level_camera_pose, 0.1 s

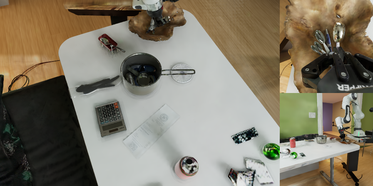R 100 771 802, 23 94 25, 59 7 -80, 12. Camera 823, 1 89 46, 100 -1 0
R525693450523594525559507420012

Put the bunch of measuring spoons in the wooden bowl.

R525694451522594525559508420003
